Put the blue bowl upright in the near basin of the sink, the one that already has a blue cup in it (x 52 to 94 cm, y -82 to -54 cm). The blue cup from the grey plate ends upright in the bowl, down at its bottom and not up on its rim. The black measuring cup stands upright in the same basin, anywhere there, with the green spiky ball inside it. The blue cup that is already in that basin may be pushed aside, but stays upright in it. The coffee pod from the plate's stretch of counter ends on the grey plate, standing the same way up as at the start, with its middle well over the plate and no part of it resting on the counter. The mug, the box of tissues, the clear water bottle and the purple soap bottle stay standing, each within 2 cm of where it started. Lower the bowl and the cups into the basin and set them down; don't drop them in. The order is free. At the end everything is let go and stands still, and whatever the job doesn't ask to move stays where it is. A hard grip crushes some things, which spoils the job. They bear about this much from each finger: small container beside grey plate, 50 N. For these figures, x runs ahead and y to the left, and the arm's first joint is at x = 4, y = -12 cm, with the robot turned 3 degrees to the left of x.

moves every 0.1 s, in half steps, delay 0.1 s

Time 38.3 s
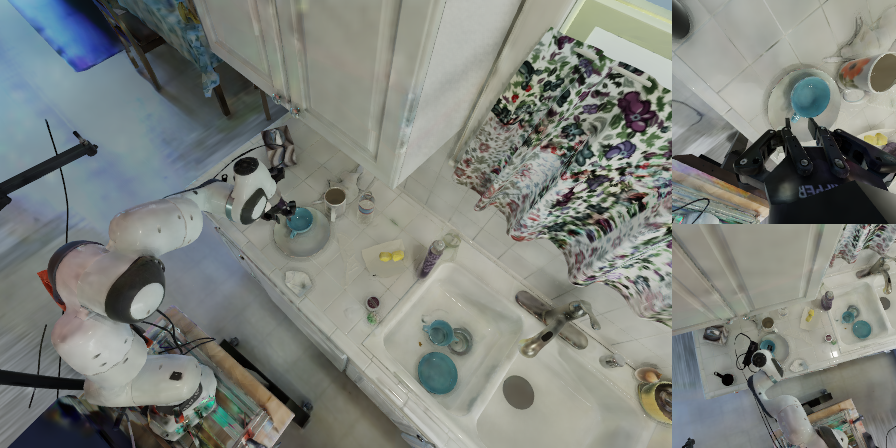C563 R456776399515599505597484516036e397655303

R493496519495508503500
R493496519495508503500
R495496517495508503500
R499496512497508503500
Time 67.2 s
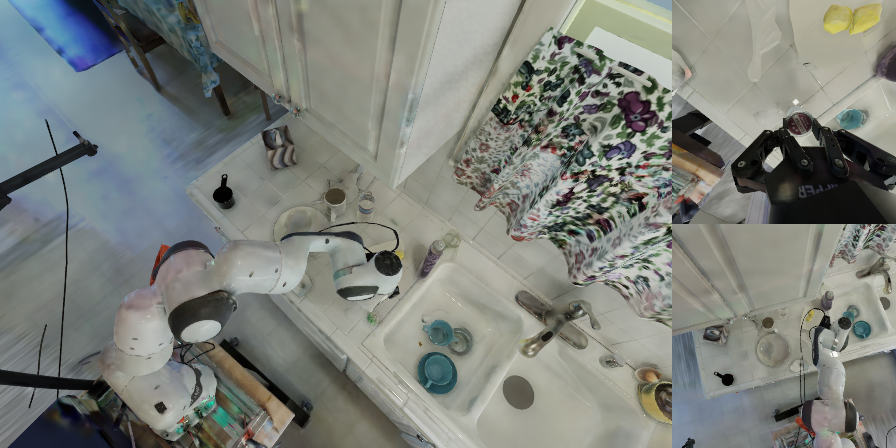C563 R535789330499600500600501508044e431669303

R498500499
hold
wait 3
R486502515
R472500530
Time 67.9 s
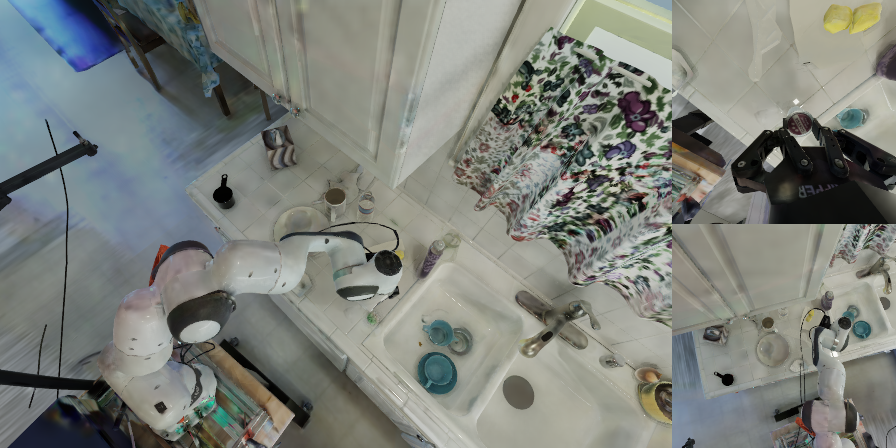C563 R534789330499600500600501508044e431669303

R454498550
R442496563
R437496568
R437496568
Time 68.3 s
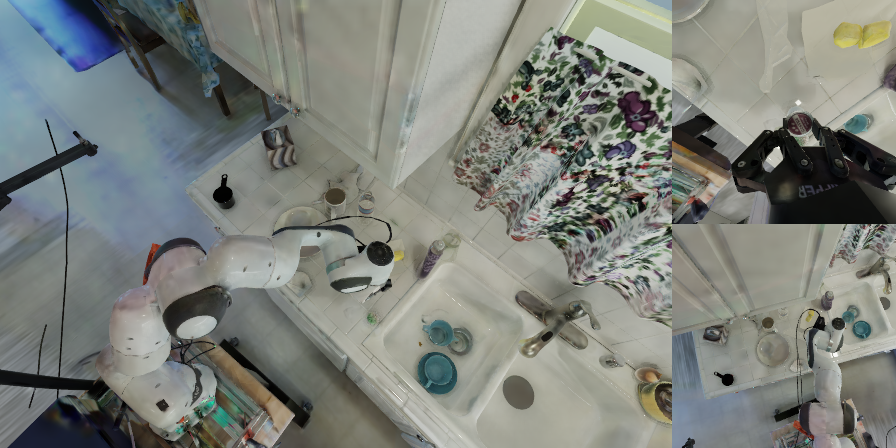C563 R527789337498600499600502508044e428668304

R439496567
R442496565
R444496566
R443496568503500495490
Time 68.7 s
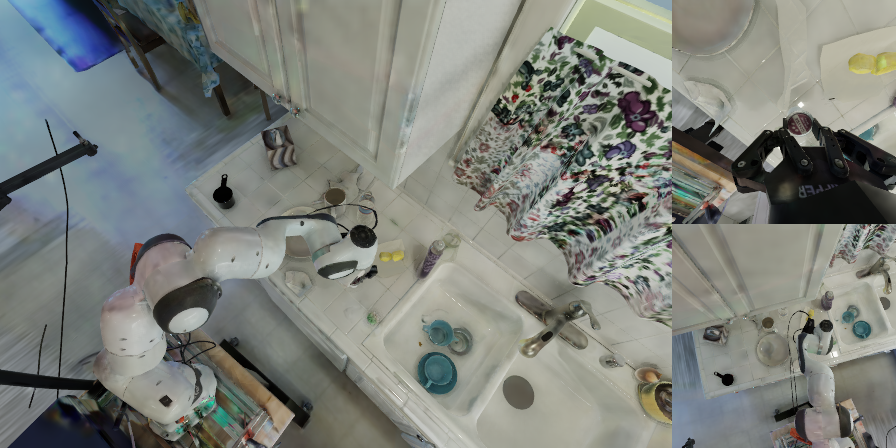C563 R516789349497600499600503508044e422665306

R443496568503500495490
R443496570503500495490
R443496570
R444496570
